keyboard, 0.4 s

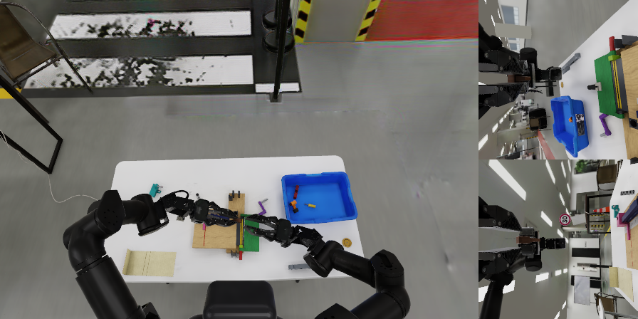R 8 1072 330, -96 -18 19, -19 -1 -98, 27. L -46 1067 339, 90 42 -11, 15 -5 99, 13. Camera 1339, -2 87 49, 100 2 0

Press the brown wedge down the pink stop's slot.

R> a12 r2 w2 x1 L> x13
